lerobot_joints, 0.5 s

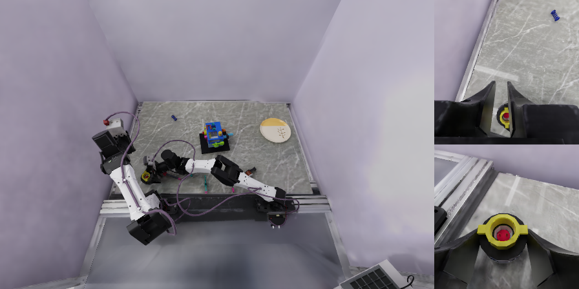R joints 69 161 126 22 -38 -8, 156 387 42, -30 94 -17, 95 31 0, 68. L joints 35 48 54 -37 17 10, 244 422 249, 84 23 -50, 26 -96 1, 19. Camera -196 22 937, 53 -3 -85, -2 -100 2
{"right_j1.pos": 68.9, "right_j2.pos": 160.5, "right_j3.pos": 125.6, "right_j4.pos": 21.8, "right_j5.pos": -38.0, "right_j6.pos": -8.2, "right_grip.pos": 79, "left_j1.pos": 35.0, "left_j2.pos": 48.1, "left_j3.pos": 53.6, "left_j4.pos": -37.0, "left_j5.pos": 17.5, "left_j6.pos": 9.7, "left_grip.pos": 22}

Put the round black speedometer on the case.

{"right_j1.pos": 66.7, "right_j2.pos": 143.9, "right_j3.pos": 113.6, "right_j4.pos": 12.4, "right_j5.pos": -33.1, "right_j6.pos": 3.8, "right_grip.pos": 31, "left_j1.pos": 35.0, "left_j2.pos": 48.1, "left_j3.pos": 53.6, "left_j4.pos": -37.0, "left_j5.pos": 17.5, "left_j6.pos": 9.7, "left_grip.pos": 23}
